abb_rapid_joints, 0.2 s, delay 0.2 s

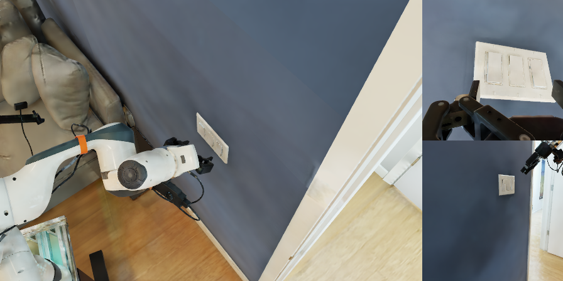R joints 14 -16 -9 -125 32 147 -48, 616 94 460, 60 37 -71, -53 85 0, 88. Camera 449 -453 1515, 18 47 -87, 94 -35 0
MoveAbsJ [14.4,-15.7,-9.1,-125.0,31.6,146.8,-47.8], vmax, fine, tool0;
g_MoveTo 88.3;

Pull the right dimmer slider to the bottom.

MoveAbsJ [14.4,-15.4,-9.1,-124.5,31.7,146.8,-47.9], vmax, fine, tool0;
g_MoveTo 88.4;
